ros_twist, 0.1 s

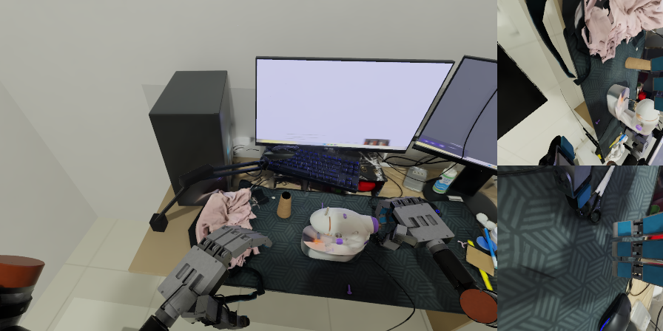R 569 -445 47, 11 -3 -99, -88 47 -11, 54, tips -99 -58 140, -110 -127 142, -83 -143 138, -57 -160 136. L 344 23 155, 0 -42 -91, 99 -10 5, 145, tips -105 36 147, -158 206 126, -127 222 126, -95 235 127. Base. Camera 128 1 744, 75 1 -66, 0 -100 -1

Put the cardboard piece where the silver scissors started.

right_twist: {linear: {x: 0.016, y: -0.151, z: -0.025}, angular: {x: -0.05, y: -0.07, z: -0.22}}
right_gripper: {position: 0.058}
right_thumb: {thumb_x: 0.000, thumb_y: 0.000, thumb_z: 0.000}
right_index: {index_x: 0.000, index_y: 0.000, index_z: 0.000}
right_middle: {middle_x: 0.000, middle_y: 0.000, middle_z: 0.000}
right_ring: {ring_x: 0.000, ring_y: 0.000, ring_z: 0.000}
left_twist: {linear: {x: 0.000, y: 0.000, z: 0.000}, angular: {x: 0.00, y: 0.00, z: 0.00}}
left_gripper: {position: 0.144}
left_thumb: {thumb_x: 0.000, thumb_y: 0.000, thumb_z: 0.000}
left_index: {index_x: 0.000, index_y: 0.000, index_z: 0.000}
left_middle: {middle_x: 0.000, middle_y: 0.000, middle_z: 0.000}
left_ring: {ring_x: 0.000, ring_y: 0.000, ring_z: 0.000}
cmd_vel: {linear: {x: -0.001, y: 0.000}, angular: {z: 0.01}}
